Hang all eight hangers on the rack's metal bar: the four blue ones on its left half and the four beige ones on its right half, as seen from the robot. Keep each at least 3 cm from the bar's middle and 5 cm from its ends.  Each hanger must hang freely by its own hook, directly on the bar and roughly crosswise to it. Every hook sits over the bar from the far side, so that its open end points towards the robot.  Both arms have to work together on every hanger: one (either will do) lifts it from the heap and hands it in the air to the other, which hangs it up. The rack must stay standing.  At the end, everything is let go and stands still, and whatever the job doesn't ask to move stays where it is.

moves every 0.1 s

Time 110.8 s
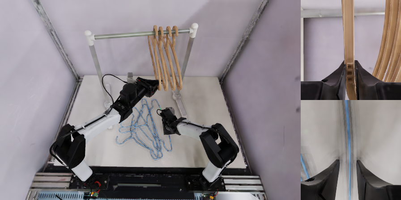C556 R532739353493589545599499516028 L515653384561499579502400498012

R501504498 L496498490498500497490
R501504498 L496497492499500497490
R501504498 L495497493499500497490
R502504498 L495497493499500497490
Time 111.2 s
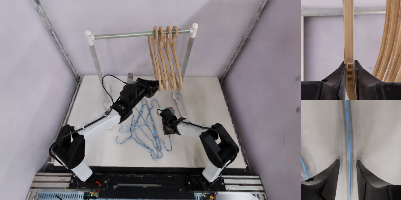C556 R532739353493589545599499516028 L516653383561500579502400498012

R501504498 L495497493499500497490
R501504498 L495495493499500497490
R502504497 L495495493499500497490
R501504497 L496494495500500497490
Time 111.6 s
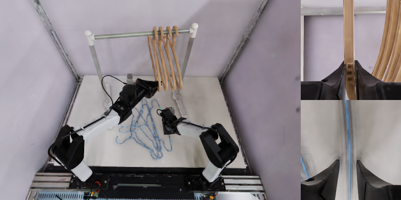C556 R532739353493589545599499516028 L515653383561500579501400498012

R501504497 L497495496
R502504497 L498498497
R502504497 L498498496
R501504497 L498497497
R501504497 L498498496
R501504497 L498497496
R501504497 L498497497
R501504497 L497497497
R501504497 L498497496
R502504497 L498497496
R501504497 L498497497
R501504497 L498497496
R501504497 L498497497
R502504497 L498497497
R502504497 L498497496
R501504497 L498497496
R501504497 L498497497
R502504497 L498497496
R502504497 L497497497
R501505497 L496497496
R501506497498500500472 L495497496
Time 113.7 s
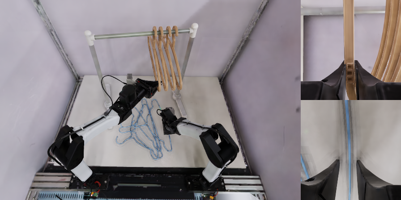C556 R532739354494589546599499516023 L515653383561500579501400499012

R501506497498500500472 L494497496
R501507496497500500483 L493495496500500498531
R500508495497499501500 L492494496500500497531
R499507495497499501500 L492494497500500497527
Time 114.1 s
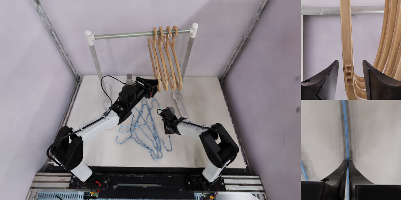C556 R532739354494588546599498515003 L514652382561499579501400498041

R499506495497499501500 L494498497
R499499494497499501498 L492502493
R499492494497499501498 L490505489
R499479494497499501498 L481506477499501501500
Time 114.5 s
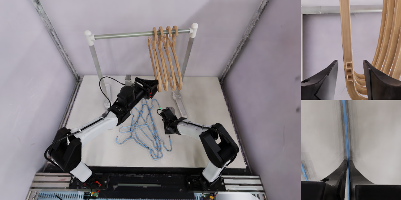C556 R532739354494588546599498515003 L513652380561499579501400498042

R499467494497499501498 L475504469500502502500
R499468494497499501498 L479502474
R497463494499495501498 L478505474504505505500
R494460495500492501498 L478515474505508510500
